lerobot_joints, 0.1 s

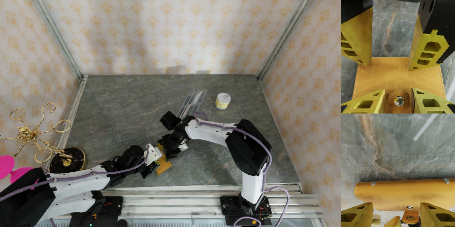R joints 47 112 73 -38 -27 114, 210 44 30, -20 46 -86, -89 -45 -3, 43. L joints -46 67 14 12 5 5, 180 69 35, 42 -62 -66, -83 -56 1, 21. Camera -100 21 829, 56 -2 -83, 0 -100 2
{"right_j1.pos": 47.4, "right_j2.pos": 111.9, "right_j3.pos": 72.9, "right_j4.pos": -37.7, "right_j5.pos": -27.3, "right_j6.pos": 113.7, "right_grip.pos": 46, "left_j1.pos": -45.6, "left_j2.pos": 66.9, "left_j3.pos": 13.8, "left_j4.pos": 11.9, "left_j5.pos": 5.0, "left_j6.pos": 5.4, "left_grip.pos": 23}

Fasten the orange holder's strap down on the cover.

{"right_j1.pos": 47.8, "right_j2.pos": 113.3, "right_j3.pos": 71.7, "right_j4.pos": -37.6, "right_j5.pos": -27.5, "right_j6.pos": 113.0, "right_grip.pos": 48, "left_j1.pos": -45.6, "left_j2.pos": 67.0, "left_j3.pos": 13.9, "left_j4.pos": 10.4, "left_j5.pos": 4.9, "left_j6.pos": 5.6, "left_grip.pos": 37}
